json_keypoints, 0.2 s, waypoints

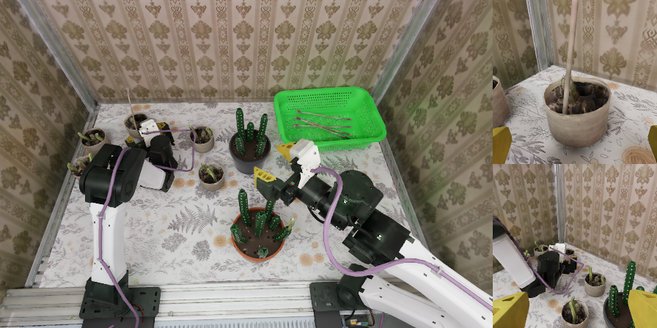R 222 -80 357, 71 70 -5, 70 -71 0, 69. L 526 311 83, 82 56 -8, 56 -83 -2, 93. Camera -91 -12 840, 54 -3 -84, -3 -100 2
{"right": {"points": [136.6, -163.7, 362.5, 190.8, -47.9, 356.8, 253.3, -111.3, 357.2]}, "left": {"points": [427.1, 243.4, 92.5, 557.5, 264.7, 81.7, 493.9, 357.6, 83.9]}}

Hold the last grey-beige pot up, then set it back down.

{"right": {"points": [136.7, -163.7, 362.7, 190.3, -47.4, 357.0, 253.8, -111.8, 357.4]}, "left": {"points": [426.5, 240.1, 88.6, 556.7, 260.3, 73.7, 493.8, 354.0, 79.9]}}
